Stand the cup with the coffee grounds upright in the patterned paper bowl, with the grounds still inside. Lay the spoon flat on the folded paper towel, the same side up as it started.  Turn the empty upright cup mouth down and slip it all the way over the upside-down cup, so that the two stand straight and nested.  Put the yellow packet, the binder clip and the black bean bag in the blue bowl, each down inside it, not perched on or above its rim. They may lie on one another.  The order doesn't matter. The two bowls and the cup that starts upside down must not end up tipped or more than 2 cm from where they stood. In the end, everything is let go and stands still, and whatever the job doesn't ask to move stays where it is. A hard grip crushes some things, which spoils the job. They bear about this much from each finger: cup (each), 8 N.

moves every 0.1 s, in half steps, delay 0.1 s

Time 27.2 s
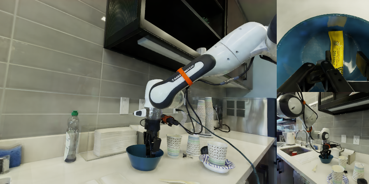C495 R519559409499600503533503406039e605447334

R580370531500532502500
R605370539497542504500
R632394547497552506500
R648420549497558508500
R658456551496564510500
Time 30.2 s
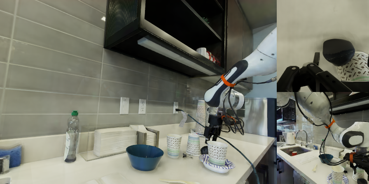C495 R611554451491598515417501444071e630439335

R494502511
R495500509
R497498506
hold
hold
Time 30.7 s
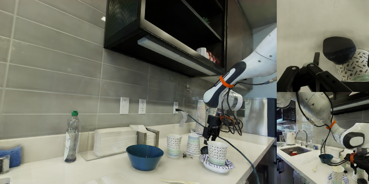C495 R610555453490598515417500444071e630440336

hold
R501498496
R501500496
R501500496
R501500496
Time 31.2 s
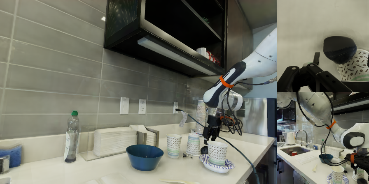C495 R611555453490598515417500444071e630440337

R501500496
R501498496
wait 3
R498500500498480498500
R498502502498460498500
R495504503498434498500
R495508509498416498500
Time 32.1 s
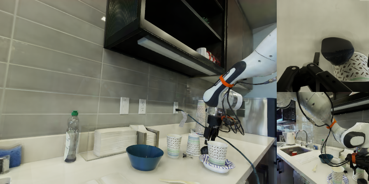C495 R610555452489599512425500434071e631440337

R494512513500406498500
R494516515500402500500
R493518517502416502500
R491520517502430502500
R490536515502454502500
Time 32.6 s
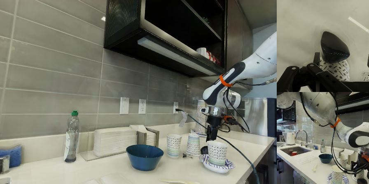C495 R610556452484599504473500404071e633443341

R486552512500472500500
R486560510500486500500
R486560512
R490550515
R491540517
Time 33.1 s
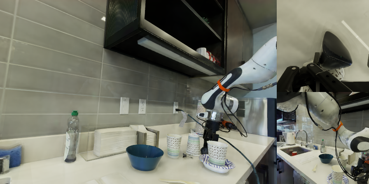C495 R608564452483599500489498401071e634446345

R494530515
R494524515
R496518514
R496512514
R496510514504502501460
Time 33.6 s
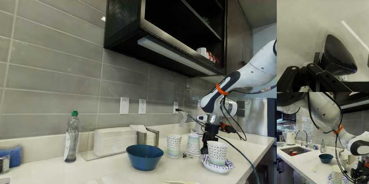C495 R607568452483599500490498401071e633448347

R496508514504502501460
R496508512504502501460
R498510512504502499460
R498510510504500499460
R499510508504500499460
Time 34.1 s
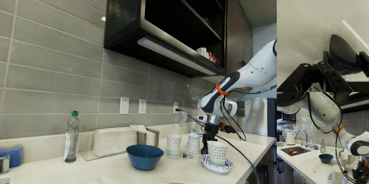C495 R607568453483599501489499401047e633449348

R499508506502500498460
R500506502502500498460
R500506502
R500506500
R500506498
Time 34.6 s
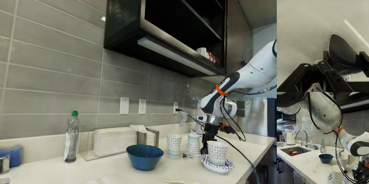C495 R607568454483598502489500401047e633449348

R500506498
R500506498
R500506498
R500506498
R500506498
R500506498
R503480496
R507454497
R507402497
R507352495
R499310484
R494288473
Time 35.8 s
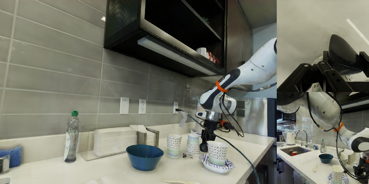C495 R606556457482598504490502401047e633446344

R470298457494502497490
R446320445495504495490
R410364431493504495490
R381398423493504495490
R361436416493502493490
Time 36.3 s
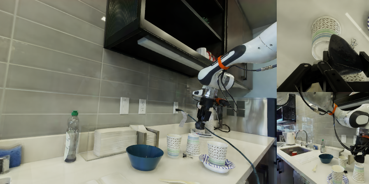C495 R594528453480598504490503401047e632439335

R356460413495502493490
R356474411495504493490
R360480411497504493490
R363488416497506493490
R365494420499506494490
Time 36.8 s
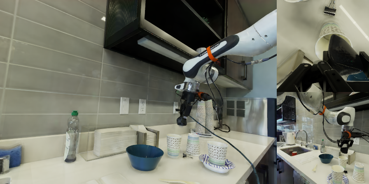C495 R562524439481598502492500400047e625438331

R366512424501506494490
R365526430501504494490
R368548435501504494490
R370560441501504494490
R375574448501506494490
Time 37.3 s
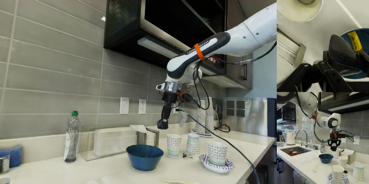C495 R532530425481598502492500400047e616440331

R378582455501506494490
R396588466501506496490
R413592474501504496490
R447582490501504496490
R471572502501504496490
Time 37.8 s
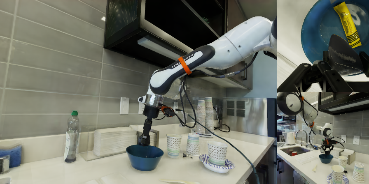C495 R509549414481598502491500400047e605448335

R493550509501504496490
R502534512503504494490
R506518511503504494490
R507508509503504494490
R513500508503504494490
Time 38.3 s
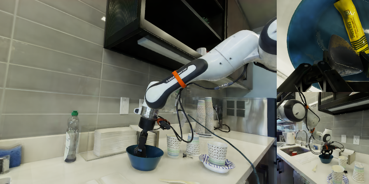C495 R506562414481598501491499400047e601454340

R519496509503504494490
R519490509503504494490
R517488507503504494490
R515486504503504496490
R516484502503504496490
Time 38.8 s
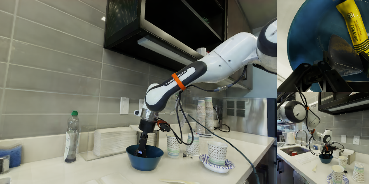C495 R506564415481598501491500400047e601455340

R516484502503504494490
R516484500501504494490
R516484500
R514484498
R513486496
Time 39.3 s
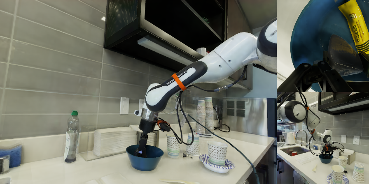C495 R507564416482598503489501401047e601455340

R509490493
R505494493
R503500494
R503504496
R503504496
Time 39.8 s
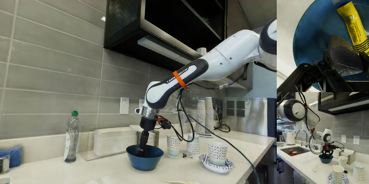C495 R508562415484599502489500401047e602454339

R500504498
hold
hold
hold
R500500502502500502514
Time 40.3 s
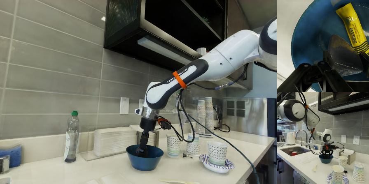C495 R508562415484599502489500401047e601454339

R500500502502500502512
R500500502502500502512
R498500502502500502505
R500476502
R500454502500502500500
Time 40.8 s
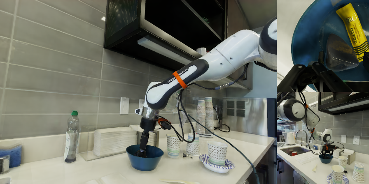C495 R508562415484599502489501401059e602453339

R507426505496520499500
R517406507490536496500
R536390516487562494500
R547380524483580493500
R561390536481592493500
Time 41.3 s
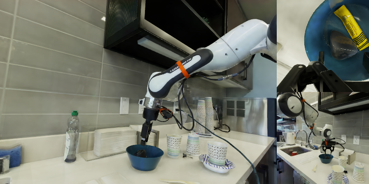C495 R513548418486599504469500405058e605448335

R572406544481598493500
R590438557483600493482
R601464564483602493482
R609490568485600494486
R609504570486598496495
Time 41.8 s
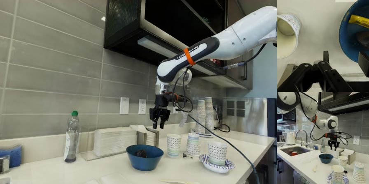C495 R532532428494600504418497443043e609444333

R594514559488588496500
R579520551488578498500
R555526539490562498500
R536532530490550498500
R519534523492536501500
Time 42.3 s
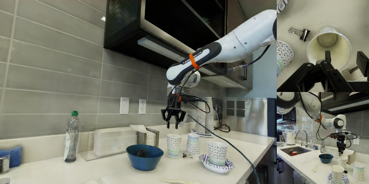C495 R552533440500600503400500492041e612444335

R509534518492528501500
R502530514492522501500
R498526514493518503500
R494524513493512503500
R490522513493510503500
